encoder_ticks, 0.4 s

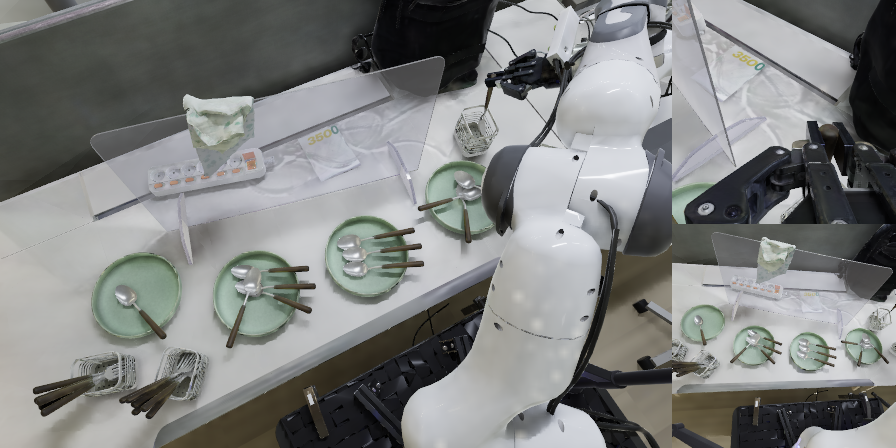R joints -34 47 -29 -78 76 92 59, 580 -450 269, 62 54 -57, 64 -77 -3, 15. Camera 138 173 1039, 34 -17 -92, -45 -89 0
1658,2580,1716,1164,2913,3094,2714,15

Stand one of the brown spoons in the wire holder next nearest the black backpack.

1640,2634,1732,1185,2934,3118,2667,0
